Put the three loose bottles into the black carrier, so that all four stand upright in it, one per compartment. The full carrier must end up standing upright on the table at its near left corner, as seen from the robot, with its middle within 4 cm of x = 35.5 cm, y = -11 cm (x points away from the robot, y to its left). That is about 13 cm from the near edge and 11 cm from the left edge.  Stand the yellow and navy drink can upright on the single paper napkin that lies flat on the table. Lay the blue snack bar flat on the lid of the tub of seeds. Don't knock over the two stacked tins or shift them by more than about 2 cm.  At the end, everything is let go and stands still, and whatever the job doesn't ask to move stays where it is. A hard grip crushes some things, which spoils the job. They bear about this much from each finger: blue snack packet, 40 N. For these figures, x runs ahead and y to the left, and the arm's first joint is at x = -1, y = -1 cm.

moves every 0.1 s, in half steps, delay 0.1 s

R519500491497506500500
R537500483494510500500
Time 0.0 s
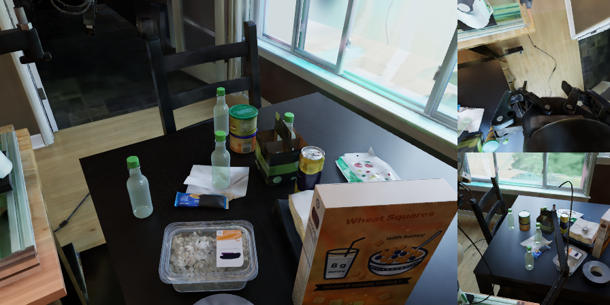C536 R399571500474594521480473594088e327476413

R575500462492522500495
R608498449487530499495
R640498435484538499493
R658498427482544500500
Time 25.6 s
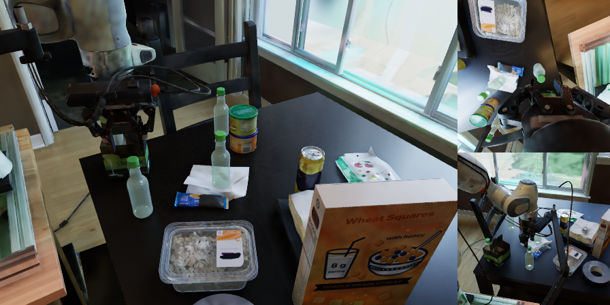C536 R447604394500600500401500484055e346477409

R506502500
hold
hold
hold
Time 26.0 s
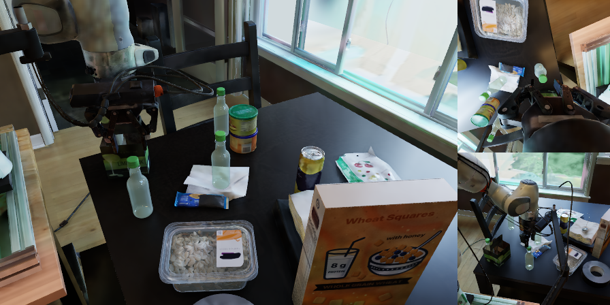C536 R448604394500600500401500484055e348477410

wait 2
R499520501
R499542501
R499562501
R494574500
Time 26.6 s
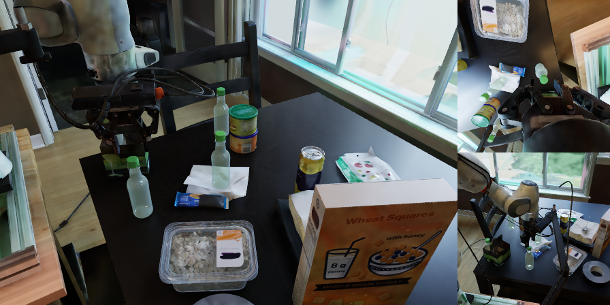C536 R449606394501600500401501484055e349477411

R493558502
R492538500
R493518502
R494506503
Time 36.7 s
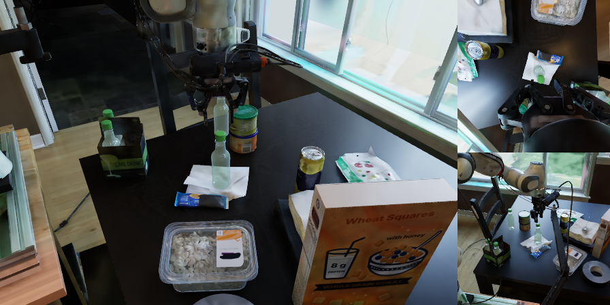C536 R494603420501600497401501483056e383491431

R503516508506498505500
R504514504
R503510503
R503504503
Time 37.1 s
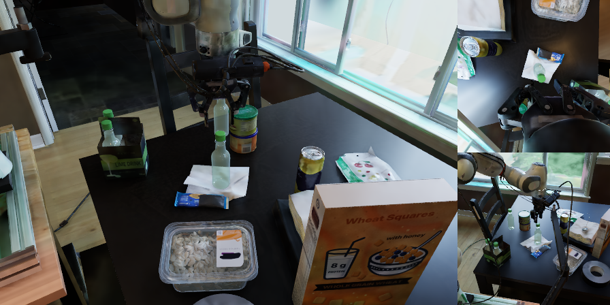C536 R495605420499600500402499482056e385492431

hold
R499496501
R497496500
R496498499
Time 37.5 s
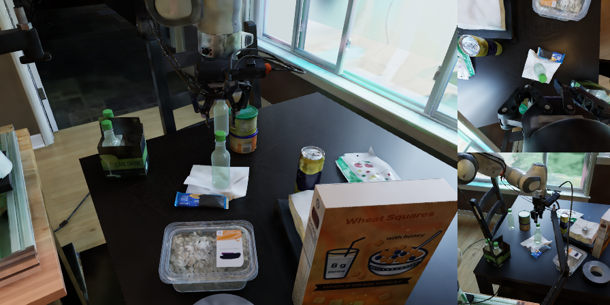C536 R495605421499600500402499482056e386492431

R496498499
R496498499
R496498499
R496498499
R496498499
R496498502
R496498502
R496498502
R496498502
R494500500
R494500500
R496500502
R497500500
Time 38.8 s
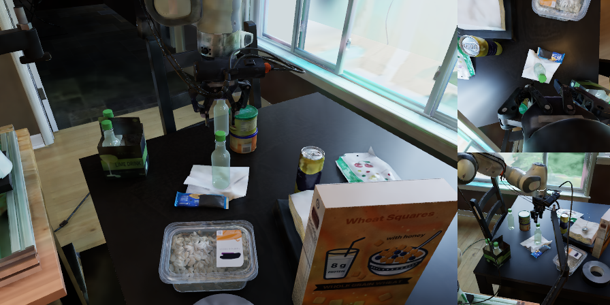C536 R495605421499600500402499482056e385492431

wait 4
R503522500
R506544500
R506562500
R511576499
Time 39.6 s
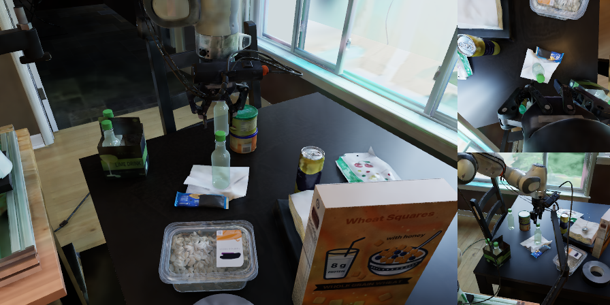C536 R493607421498600500402498482056e385492431

R515562498
R518544495
R521524495
R521512495
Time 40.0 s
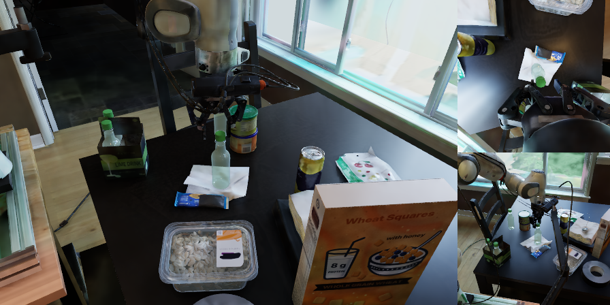C536 R493614421498600499402498483056e388494432

R518506495501498496460
R514504496500498497460
R511504499500498500460
R509502502500498500460
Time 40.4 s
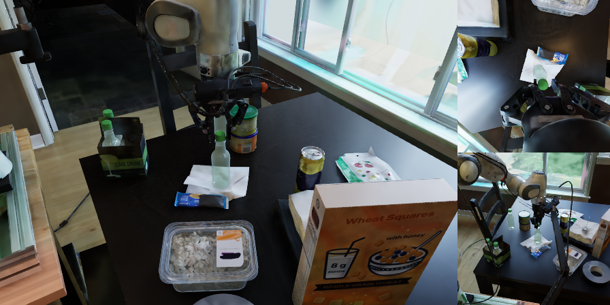C536 R494615420499600500402499482034e389495432

R506502503500500500467
R501500501499500501474
R499480501499500501475
R499460501499500501475
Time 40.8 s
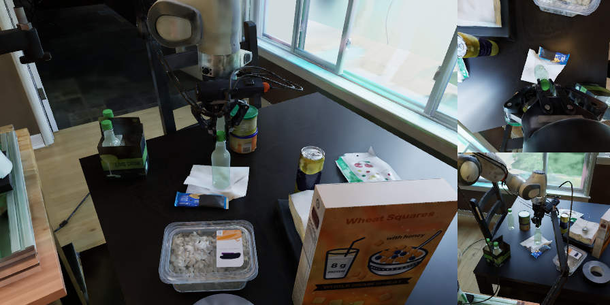C536 R495615421500600500402500482026e389495432

R480424504
R461390508
R428354511
R402330513
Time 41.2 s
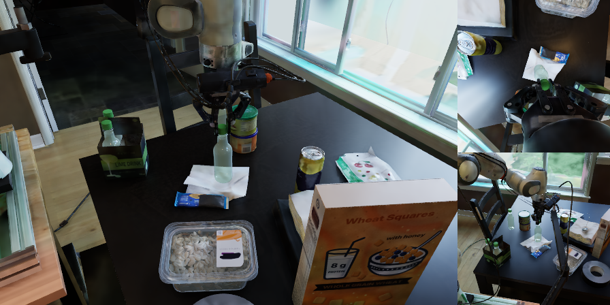C536 R496606422500600500402500480026e384492430

R373328518
R350338520
R324368524
R309396527
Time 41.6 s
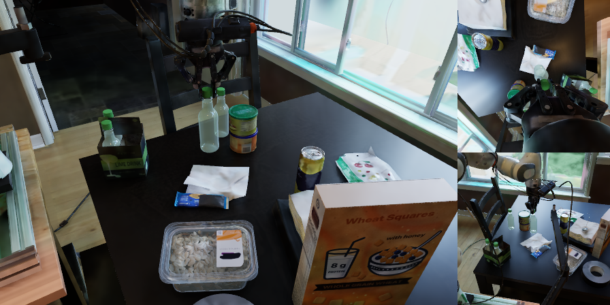C536 R485585425500600499402500480026e370483425

R297436527
R292468527
R300488524
R310498519
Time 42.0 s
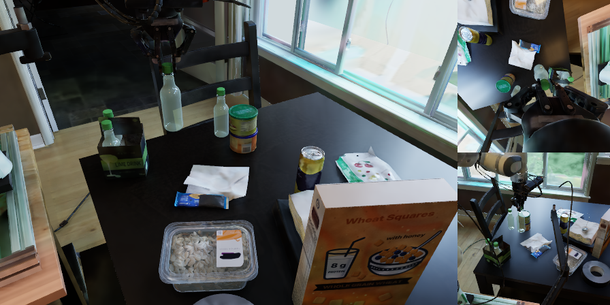C536 R463574429499600500402499481026e348477416

R338514515
R362528513
R398540508
R430548506
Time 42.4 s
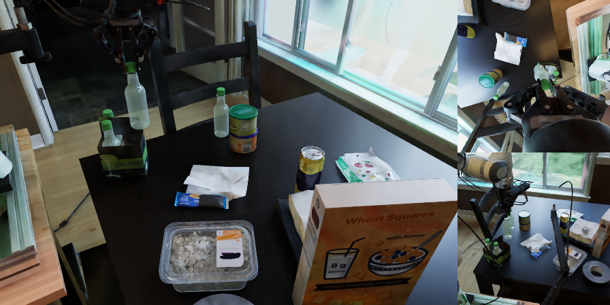C536 R442576433497600500402497480026e332477408

R460536502500502494490
R476522497497502494490
R486508495497504494490
R488500495497504494490
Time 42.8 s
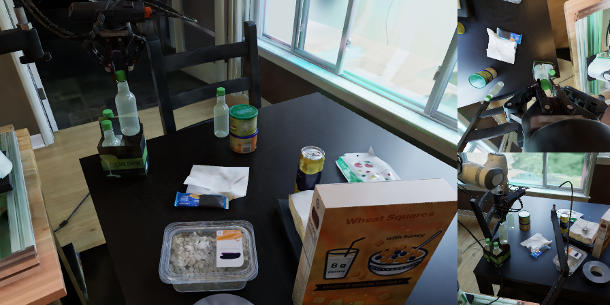C536 R437582434497600501402497480026e328477406

R488498495497502494490
R488500495497502494490
R488500495
R489500498
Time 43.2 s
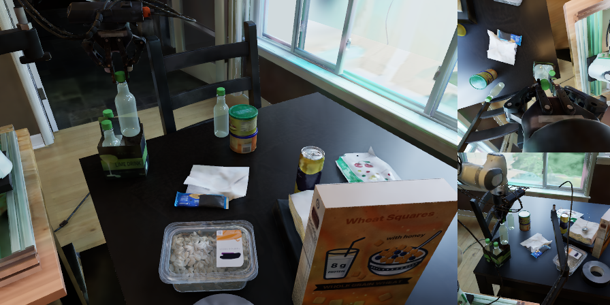C536 R436582433498600499402498481026e327478405

R492498500
R497498503
hold
R503502503
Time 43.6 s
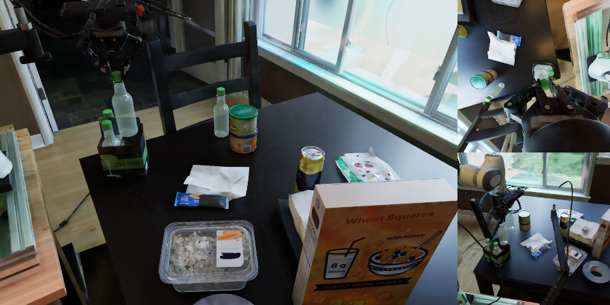C536 R435581433500600500402500482026e324478404

R504502501
R503502500
R504502498
R504502498
R504502498
R504502498
R504502498
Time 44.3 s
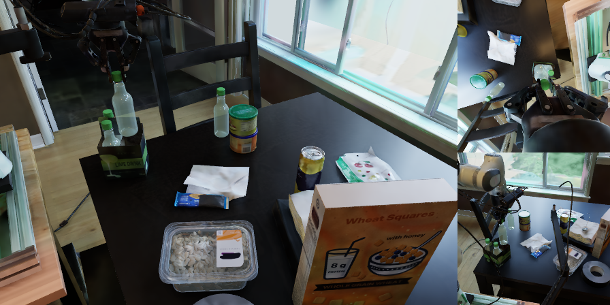C536 R435582433500600500402499482026e325478404

R504500498
R503498500
R503496500
R503496500
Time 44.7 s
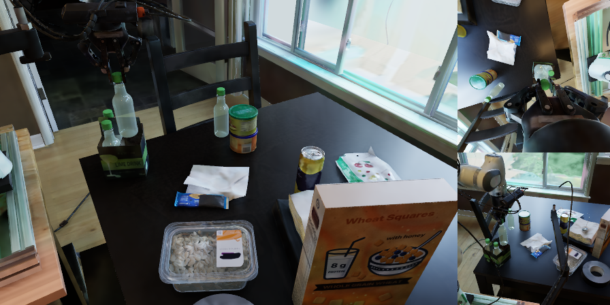C536 R435582433499600500402499482026e325478404

R503496500
hold
hold
hold
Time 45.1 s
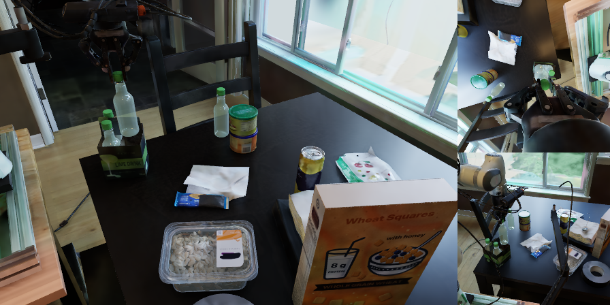C536 R436582433500600500402500482026e326478404

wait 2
R497506506
R496512513
R498522517
R498530520
R499540516
R498550511
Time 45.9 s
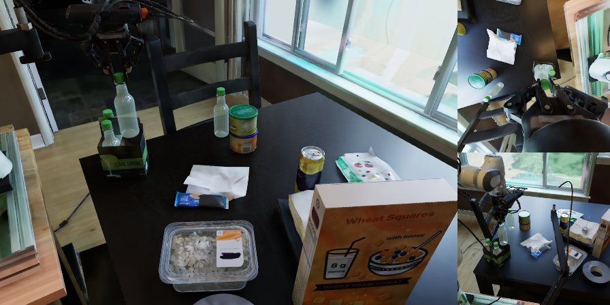C536 R436584435499600499402499480026e328477405

R495574506
R492592503
R492614500
R490628499
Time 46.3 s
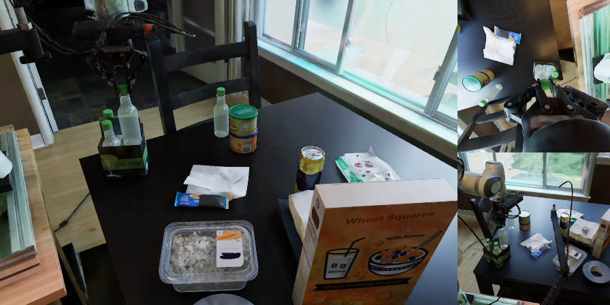C536 R436593435499600498402499481025e332477407

R492618500
R492602500
R493574502
R494554503
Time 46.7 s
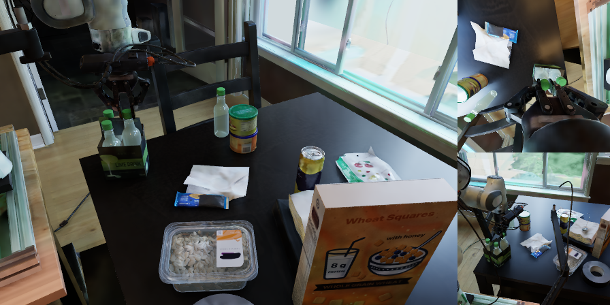C536 R436609435499600497402499481025e341476412

R493532505
R493518505506500500490
R490508505507500498490
R490504505507500498490
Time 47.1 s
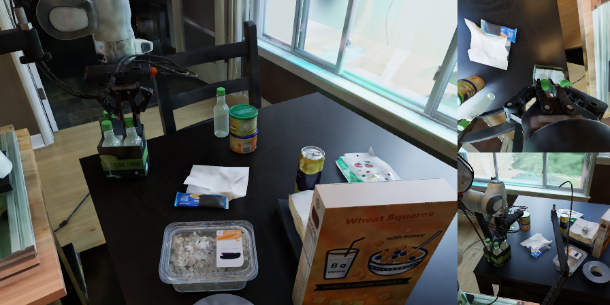C536 R436614435499600497402498481025e346476415

R492504503507502498490
R490504505507502498490
R492502503
R492500503
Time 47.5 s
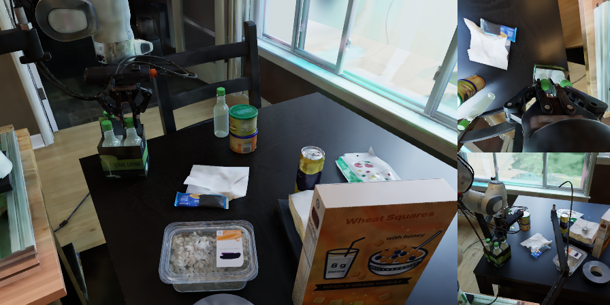C536 R436614435499600498402499482025e346476414

R493498502
R493496502
R496496502
R497496500
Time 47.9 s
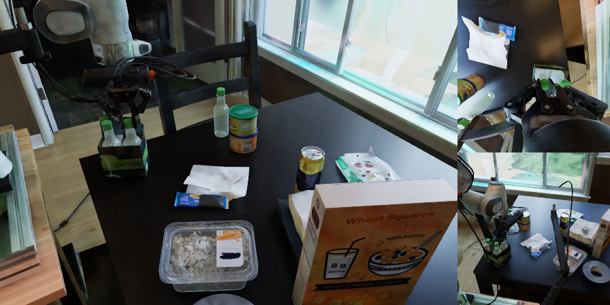C536 R435615435499600499402499482025e345476414

hold
hold
hold
R501500499499500501514
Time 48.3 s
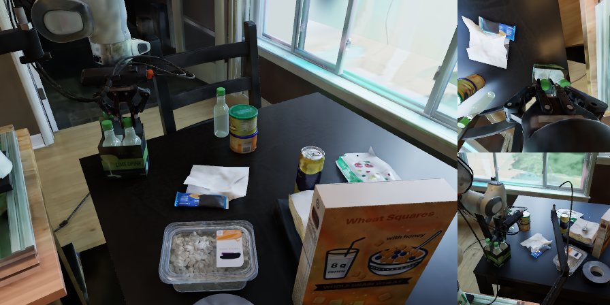C536 R435614435500600500402500482025e344476414

R500500500499500501513
R500500500499500501513
R500500500499500501505
R500482497
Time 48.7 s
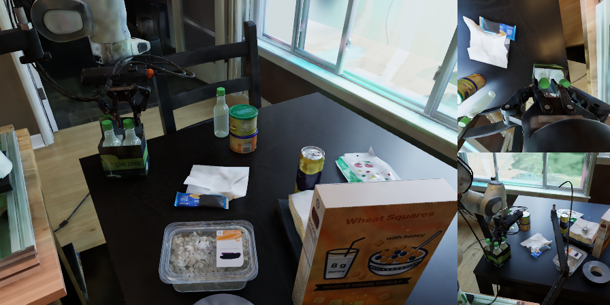C536 R435614436500600500402500482039e344476413

R500462497
R507428504
R516400512
R556410543
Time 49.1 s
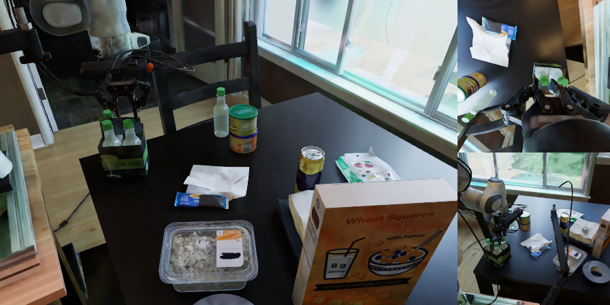C536 R436609436500600501402500481038e342476412

R589434572
R617468598497504503507
R632498614495504506507
R643518619490504508508
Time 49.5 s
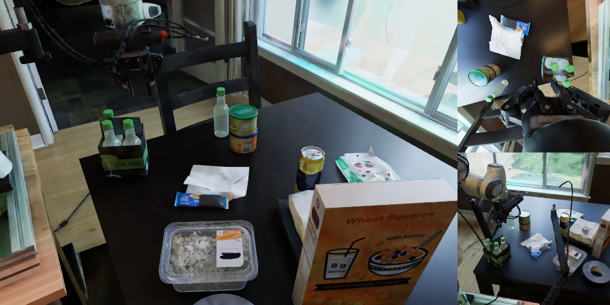C536 R446595446503600504402504481043e342476414

R649528619489504509500
R653532617489506509505
R655530618490506508500
R656528617492506506505
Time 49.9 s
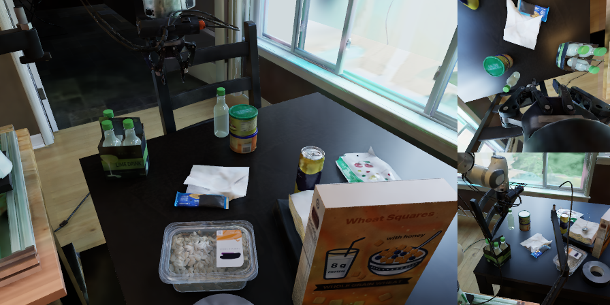C536 R465595463502600503402503481050e360479428

R655526618492506506500
R638534606492504506500
R625544594492504506500
R588560564493504505500
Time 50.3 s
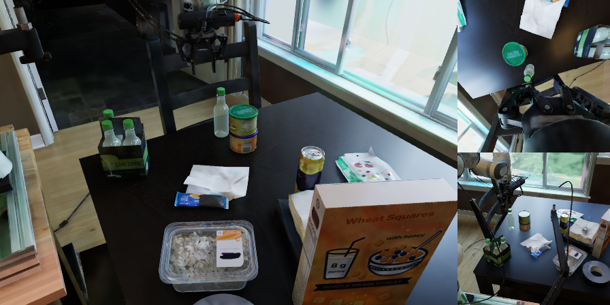C536 R484596480502600503402502481054e376488440

R558572537493506505500
R533562514493506505500
R519542506495506506500
R513524504496504504500
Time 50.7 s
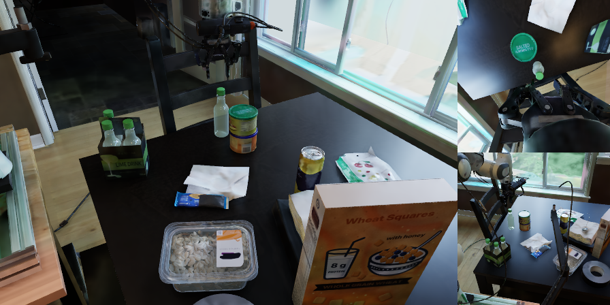C536 R492603485501600501402501482054e385496446

R507516504497504503500
R504516504497504503500
R502518504496504504500
R502518504496504504500
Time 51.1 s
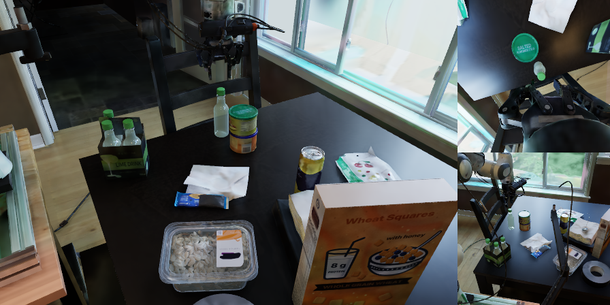C536 R493603485500600501402501482054e386497447

R503516503
R504510501
R503504500
hold
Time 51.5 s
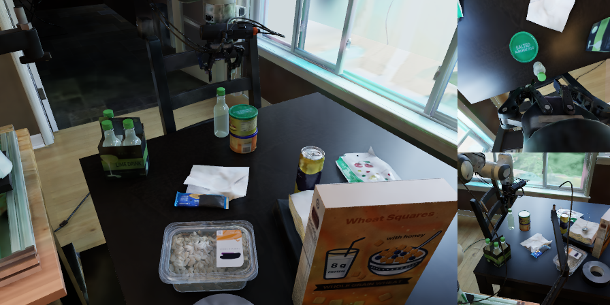C536 R494606486499600500401499484054e387499448

R500494497
R498494496
R498496496
R496498496
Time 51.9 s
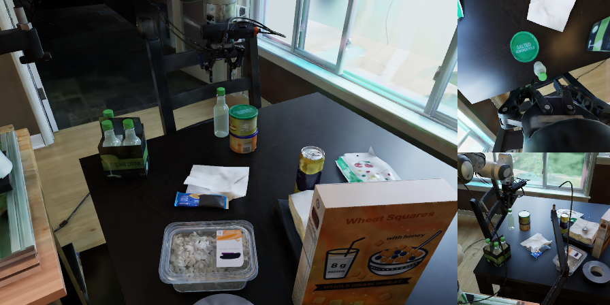C536 R494605486499600500401499484054e388500448

R496498496
R496498496
R496498496
R496498496
R496498496
R496498496
R496498496
R496498496
R496500496
R497500497
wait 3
